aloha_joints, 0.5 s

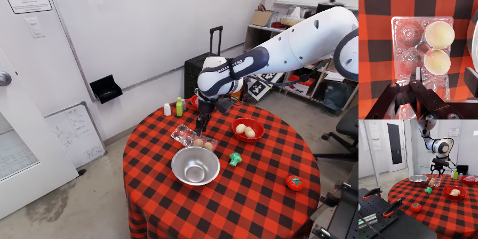R joints -15 62 13 -70 4 125 -28, 719 -11 95, -8 29 -95, -28 91 30, 61. Camera 305 489 699, 58 -52 -63, -68 -73 -4
[-0.262, 1.086, 0.223, -1.226, 0.072, 2.178, -0.481, 0.70]

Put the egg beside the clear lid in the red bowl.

[-0.253, 1.124, 0.227, -1.160, 0.070, 2.131, -0.495, 0.70]
